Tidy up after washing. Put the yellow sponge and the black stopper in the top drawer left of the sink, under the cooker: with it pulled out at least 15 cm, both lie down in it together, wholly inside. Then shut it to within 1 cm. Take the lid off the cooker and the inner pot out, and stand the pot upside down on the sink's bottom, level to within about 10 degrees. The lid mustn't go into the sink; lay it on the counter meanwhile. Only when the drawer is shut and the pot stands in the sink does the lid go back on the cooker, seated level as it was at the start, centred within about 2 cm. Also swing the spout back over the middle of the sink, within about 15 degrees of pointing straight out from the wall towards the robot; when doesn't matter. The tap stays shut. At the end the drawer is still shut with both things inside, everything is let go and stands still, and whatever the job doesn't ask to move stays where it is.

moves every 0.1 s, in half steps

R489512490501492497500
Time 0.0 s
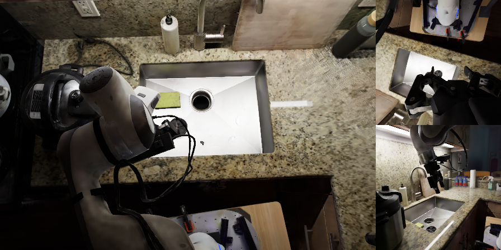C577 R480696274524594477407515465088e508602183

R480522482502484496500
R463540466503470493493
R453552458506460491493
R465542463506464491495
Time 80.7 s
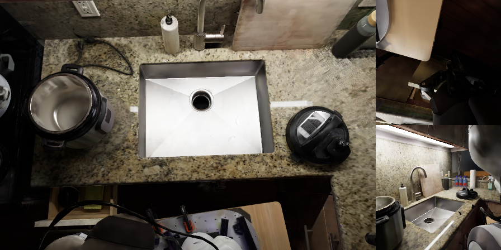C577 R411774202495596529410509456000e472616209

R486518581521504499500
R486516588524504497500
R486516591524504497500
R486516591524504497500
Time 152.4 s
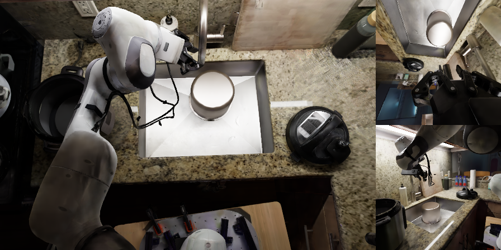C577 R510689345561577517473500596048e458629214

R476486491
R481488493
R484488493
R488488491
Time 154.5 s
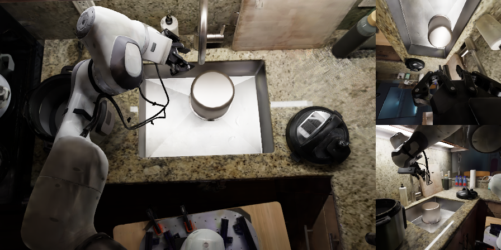C577 R504686342561577517473501596048e457628211

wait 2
R505520490500496500500
R509540476499494503500
R518560461498492504500
R525574452497488507500
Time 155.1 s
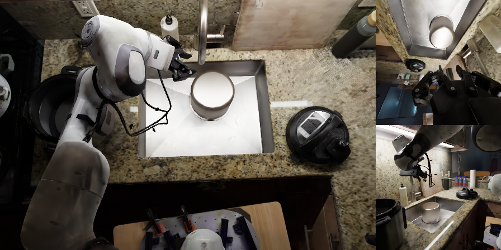C577 R505690339561577517472501596048e456628208

R530578449496486509500
R543570448496484512500
R555562448493482516500
R563556450493482519500
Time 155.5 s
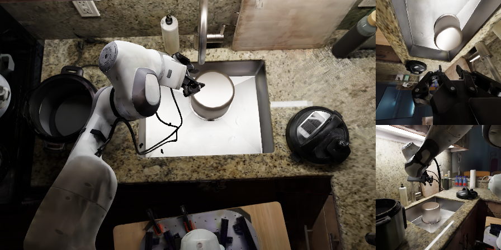C577 R512698332561577518469502595048e455627203

R545542466494484518500
R549532472494484518500
R555520475494484518500
R569514474494482518500
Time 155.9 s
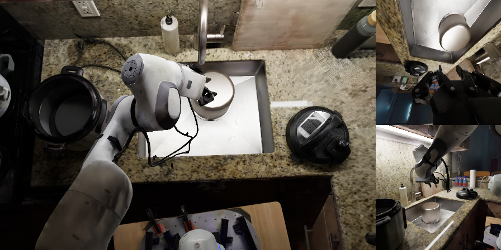C577 R523703325557580519464503593048e460622200

R552512482495484515500
R555514483495484515500
R559512482495484515500
R572510479495482515500
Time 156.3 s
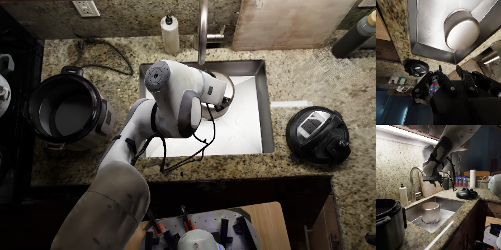C577 R533704321553583519461504592048e465618199

R555508487497486514500
R560508487497484514505
R563508487497484514505
R575506484497482511500
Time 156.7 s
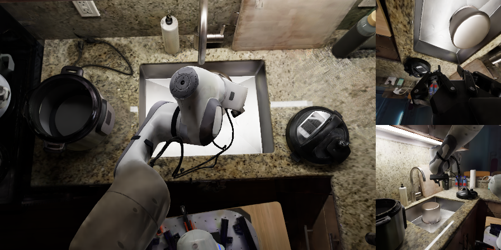C577 R544705316549585519457504590053e470615199

R558504490499484510500
R562506490497484511500
R566504490497484511500
R579502487497484511500
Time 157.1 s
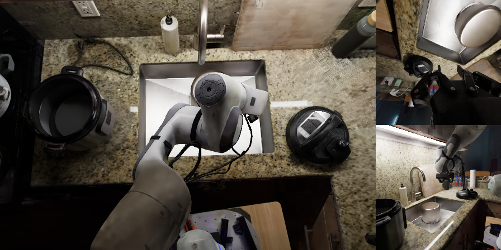C577 R553705313545587519454505588053e475612199

R561502493499486510500
R566502492501486509500
R573502493501484509500
R586500487501482509500
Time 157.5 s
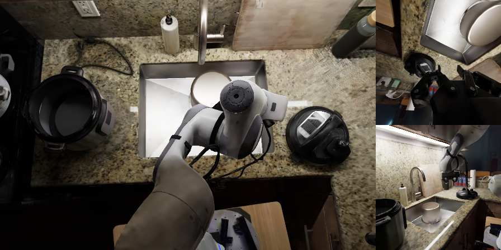C577 R564706308541589519449504586053e483609200

R570498495500486507500
R574498494500486507500
R578498494500486507500
R593494490500484507500
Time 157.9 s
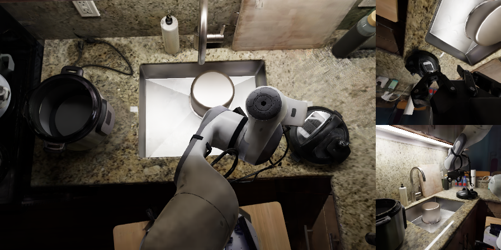C577 R574708304536591519446504584053e490606200

R580492496501486506500
R585492497501486506505
R589490499501486506505
R600488495501486506500
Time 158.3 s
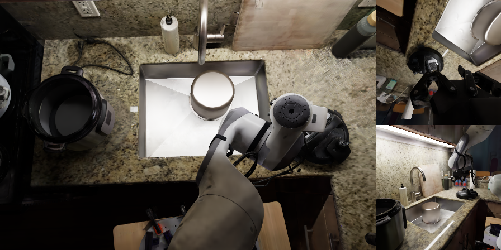C577 R584709300533593519442504581058e497605201

R585486502503488505500
R589488499503488505500
R593488499501486506500
R604486493501484506500
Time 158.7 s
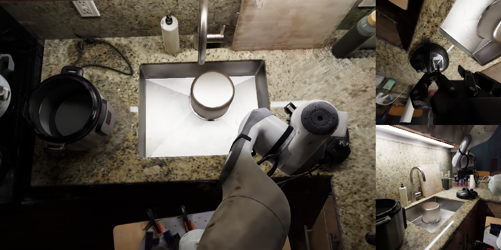C577 R593709297530594519439503579058e503604202

R588486498501488506500
R588486495500488507500
R584486495500488507500
R584484495499488506500
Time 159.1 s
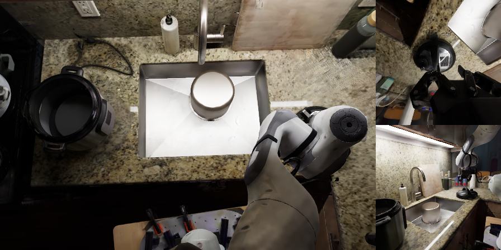C577 R604710294526595519436502577058e512604203

R580484496500488504500
R567484499500490504500
R559484501502492503500
R553482503501492502500
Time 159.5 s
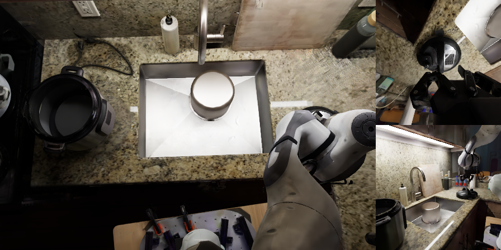C577 R612710291523595519434501575058e519604203

R549482503501492502500
R546480502501492502500
R543480502501494502500
R543480502501494502500
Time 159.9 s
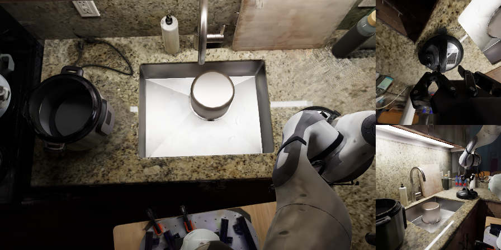C577 R615710290522596519433500574058e522604203

R543480502500494500500
R539480502500494500500
R534480502502494499500
R529480506
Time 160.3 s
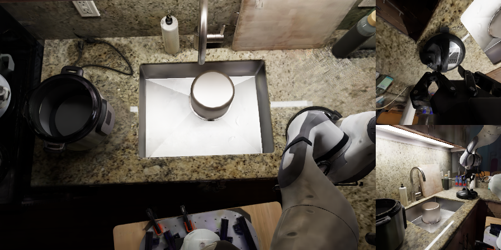C577 R617711290521596519432501573058e524605203

R526478505
R525478506
R525478506
R522482505
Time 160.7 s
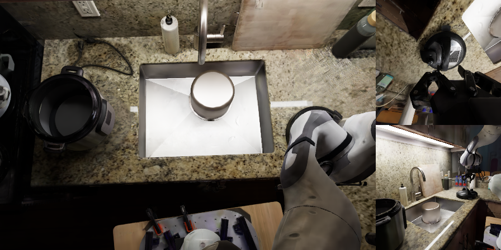C577 R619709290522596519431501572058e524605202

R514488503
R505496504
R498500504
R495502503
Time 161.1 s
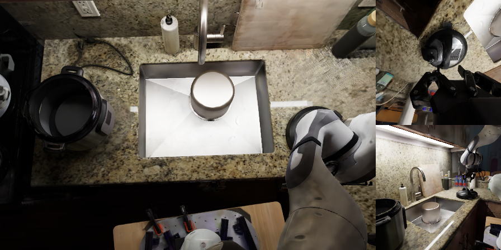C577 R621708290521596520430501572058e526605202

R495500503
R495500503
R496500500
hold
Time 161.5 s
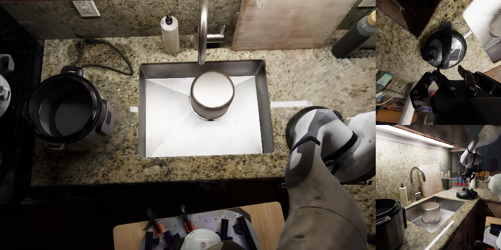C577 R620708291521596520430500572058e526605202

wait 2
R502518503
R505536509
R510558513
R517572516
R523578521502504499495
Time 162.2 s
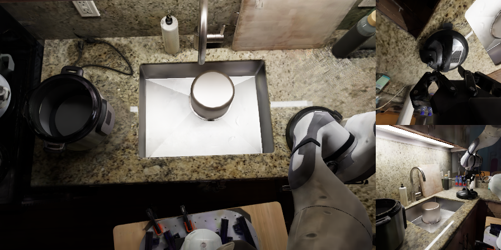C577 R621714291520596519430500571057e531606202

R522582524503504498495
R520570525
R520556525
R518542522
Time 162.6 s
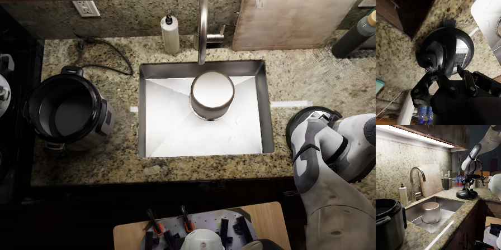C577 R622724292519596519430500571053e540609202

R517532520
R512520519502502496460
R509512518502502496460
R507508515501502494460
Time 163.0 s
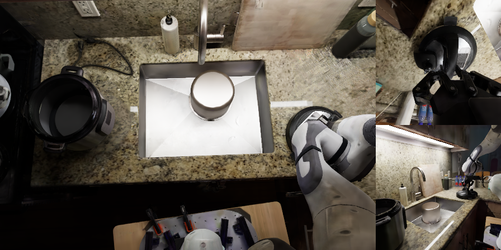C577 R623727293519596520430499571037e544610203

R507504512501502494460
R507506512501502494468
R510506508501502494477
R507506507502502496477
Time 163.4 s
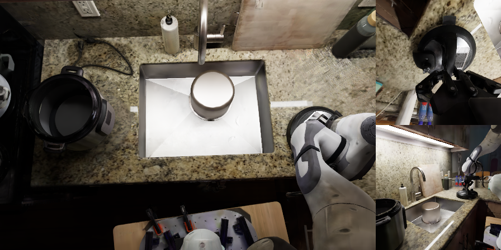C577 R624727294520596520430500572023e544610203

R506506506501502497477
R502506503
R499506503
R498506501
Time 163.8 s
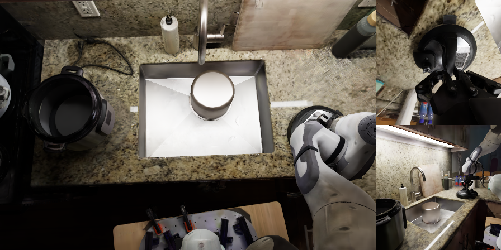C577 R625727295522596520431501572023e544611204

R498506501
R498488501
R496470500
R496438500
R496406500
R497374499
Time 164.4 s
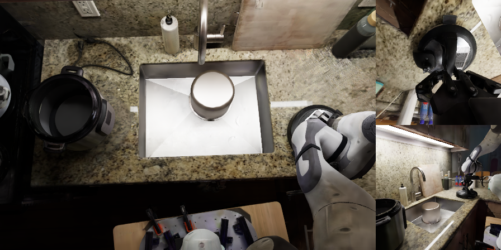C577 R624725296520596520432499573023e543610203

R500346496
R498346492497496495490
R492360491497496495490
R487396490497494495490
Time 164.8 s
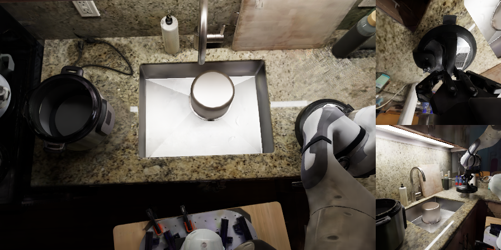C577 R626710296520596520433498574023e537608202

R485428491498494497490
R488450491498494497490
R488458491
R490460492
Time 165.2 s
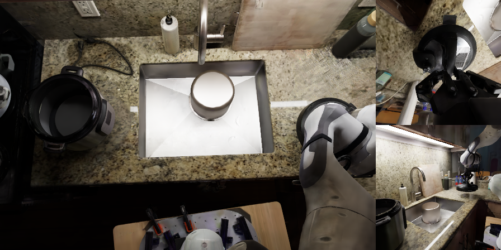C577 R626707296521596520432499574023e534607202

R489460493
R491460494
R492466495
R495476496
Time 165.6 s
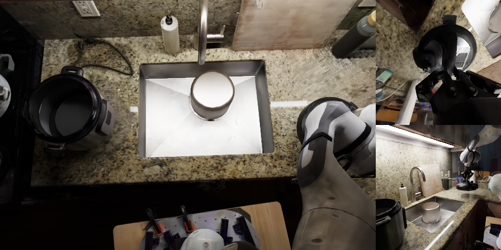C577 R624704295520596520431499572023e531606202

R498488497
hold
R503508498
R503510498
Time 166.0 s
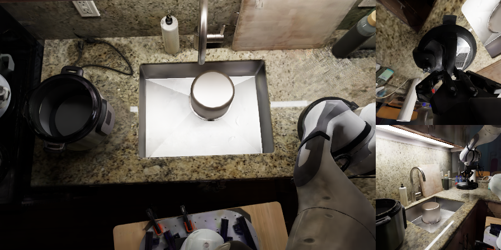C577 R624701295522596520431501572023e529605202

R503508501
R503504505
R504502507
R502500508
R502500508
R504500507
R504500507
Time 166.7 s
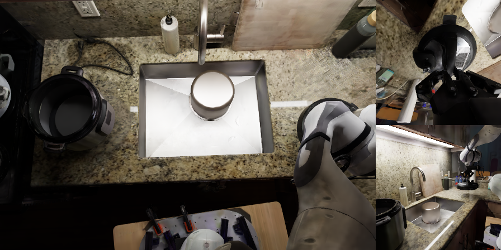C577 R624702294521596519431501572023e529605202

R502500508
R501500506
R500498504
R500498504
